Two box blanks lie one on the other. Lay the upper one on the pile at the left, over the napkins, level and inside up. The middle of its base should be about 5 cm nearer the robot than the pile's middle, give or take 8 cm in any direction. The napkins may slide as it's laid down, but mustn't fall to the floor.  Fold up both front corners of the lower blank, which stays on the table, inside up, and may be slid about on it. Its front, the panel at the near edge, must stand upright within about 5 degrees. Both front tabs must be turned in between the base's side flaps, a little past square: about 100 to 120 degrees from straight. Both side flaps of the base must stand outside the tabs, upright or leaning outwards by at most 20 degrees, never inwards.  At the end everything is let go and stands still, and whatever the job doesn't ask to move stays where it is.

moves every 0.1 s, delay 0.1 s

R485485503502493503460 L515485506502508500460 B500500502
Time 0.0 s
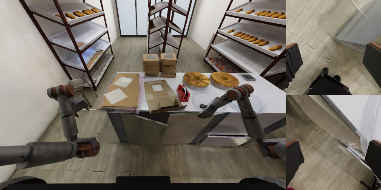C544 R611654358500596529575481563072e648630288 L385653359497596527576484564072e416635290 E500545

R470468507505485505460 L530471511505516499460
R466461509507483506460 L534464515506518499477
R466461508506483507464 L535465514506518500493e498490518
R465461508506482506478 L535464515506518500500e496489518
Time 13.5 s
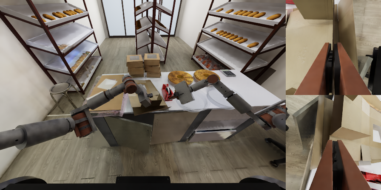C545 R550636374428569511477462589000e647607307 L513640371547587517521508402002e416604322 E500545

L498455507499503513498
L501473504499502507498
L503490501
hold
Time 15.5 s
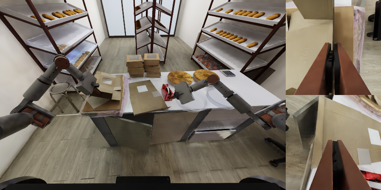C545 R549636374428569511477462589000e647607307 L417626381537593510505509400002e353598320 E500545

hold
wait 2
R497504498501500500530 L499504502500501498498
R494509495501500500530 L499508504500501496498
R493511493502501500515 L498509504500500495498
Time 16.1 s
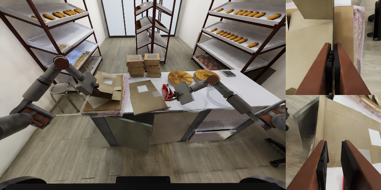C545 R549637373428569511476462589022e647608307 L417627382539592510504509400002e352599319 E500545

R493511494 L498509504500500494498
R493511493502500500500 L498510504500500495498
R492511494 L498510504500500495498
R494510494502500500500 L498508504500500496498
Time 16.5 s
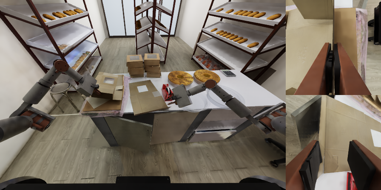C545 R546642370428569513477459588030e647611304 L417631384546588510504509400002e351602317 E500545

R494509494 L498508504500500496498
R493510494502501500500 L499508504500501495498
R493511494 L498509504500501494498
R493512493502500500500 L498509504500500494498
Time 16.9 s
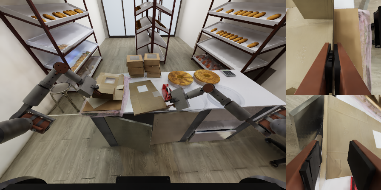C545 R543646368429568516478456587030e647614302 L416634386552585509503509400002e350605315 E500545

R492511493 L498510504500500495498
R493511493502500500500 L499509505500500495498
R494509495 L499508504500500496498
R493509498 L498507504500500497498
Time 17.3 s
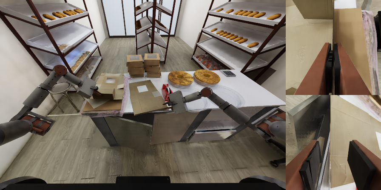C545 R540650366429568518478454586030e646617300 L415638388558581509504509400002e350607313 E500545

R492510502 L497507504500500497498
R491511503 L497508505500500497498
R491511503 L497508505500500497498
R493507502 L498505504
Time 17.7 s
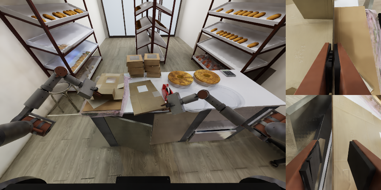C545 R537654366429568518479454586030e643619299 L414641390562578509504509400002e350608312 E500545

R493507501 L497505504500500498498
R492510502 L497507505
R491511503 L497508505500500498498
R491511503 L497507505500500497498
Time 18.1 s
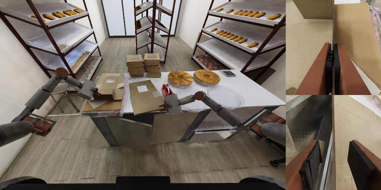C545 R534658367429568518478454586030e640621300 L413644391564576509504509400002e350609312 E500545

R493507502 L498505504
R497503501501500500470 L499502502499500499514
R499501500501500500470 L500500500500500499514
R500500500500500500489 L500500500500500500506
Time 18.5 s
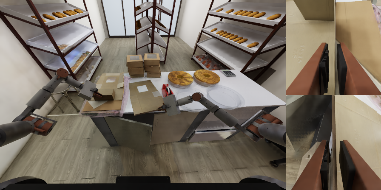C545 R531661368429567519479453586006e637622300 L412646393566575509504508400012e351609312 E500545

hold
hold
hold
R500486500494500499499 L496490499
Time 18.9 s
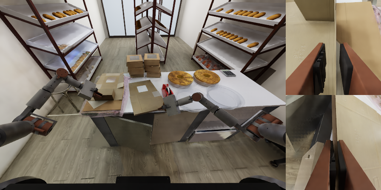C545 R531661368429567519479453586002e637621301 L412646393566574509504508400015e351608312 E500545

R500472500487500497499 L493480499
R499464503486500496499 L492476499
R498463503487500496499 L491476499
R498463503487500496499 L495476495
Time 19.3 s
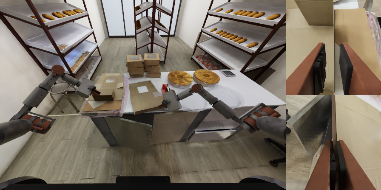C545 R532651368432573506477471593002e633614309 L410639392566574508504508400015e349606313 E500545

R499463503486500497499 L499476492
R498463503486501497499 L500476490
R498464503486501496499 L500476490
R498478502493500498499 L500487495
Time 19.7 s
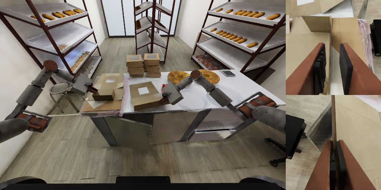C545 R532637368436577490476493597002e626605318 L409628388566574508504508400015e346604313 E500545

R499492502 L500497499
hold
hold
hold
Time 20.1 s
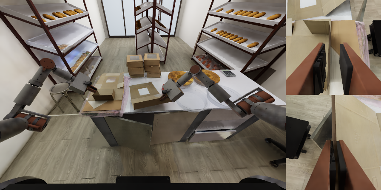C545 R531633368437577487476497597002e624601321 L409626388566574509504508400015e346603313 E500545

L503503499e502502500
L514512495498499503500e507508500
L527524488496499506500e514514500
L541532481496499507500e521522498
L553536476496498507500e527527496
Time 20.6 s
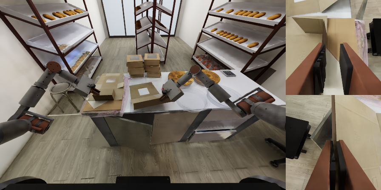C545 R531633368437577487476497597002e624601321 L416632384561579508506505400015e350607312 E500545

L563534470497498506500e533531494
L569528465499497504500e536532491
L574519460500496501500e538533487
L575508457501495497500e539531485
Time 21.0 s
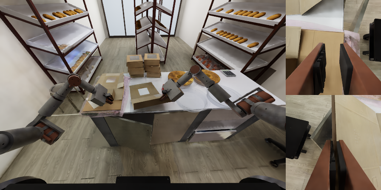C545 R531633368437577487476497597002e624601321 L443645372555583509512503401015e363619309 E500545

L573497456502495494500e539529483
L567488457501495492500e537525482
L558481460501495490500e533521483
L546479466500496490500e527517484
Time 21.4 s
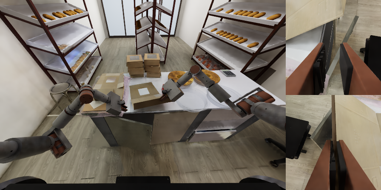C545 R531633368437577487476497597002e624601321 L471642354561578516521503402015e378631303 E500545

L533482474500497491500e521512487
L519487485500498494500e512507492
L507495493e505502497
L502499498
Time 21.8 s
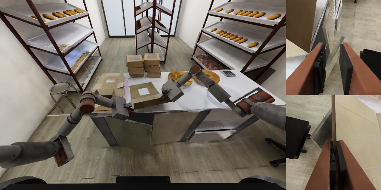C545 R531633368437577487476497597002e624601321 L483636345568571518525500403015e386635298 E500545

hold
hold
hold
L501501506500500500484
L503501512500500500484
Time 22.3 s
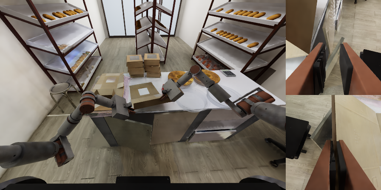C545 R531633368437577487476497597002e624601321 L484636345568571518525500403008e386635298 E500545

L503501514
L503500514
L503501514
L503501512
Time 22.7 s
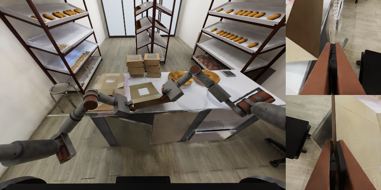C545 R531633368437577487476497597002e624601321 L485637350568571518525500403000e387634300 E500545

L502500512
L503500513
L503501514
L503501514
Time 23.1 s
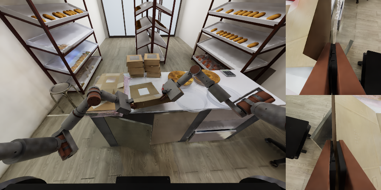C545 R531633368437577487476497597002e624601321 L486637356568571518525500403000e388632303 E500545

L503501514
L503500511
L504501511
L505503512
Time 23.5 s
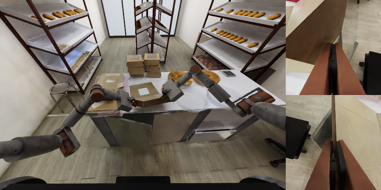C545 R531633368437577487476497597002e624601321 L487638361568571518525500403000e390629305 E500545

L506503512
L506503513
L506503513
L506503512
